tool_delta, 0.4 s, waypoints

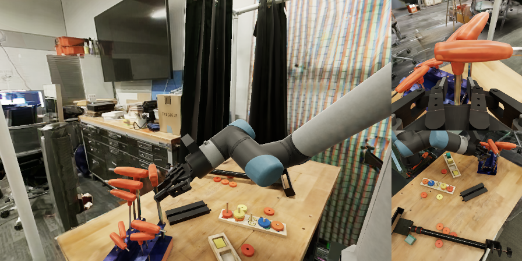R -102 289 469, -82 53 -21, -23 4 97, 31. Camera 465, 0 24 97, 100 2 0

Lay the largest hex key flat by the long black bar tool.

R498500501500500501497
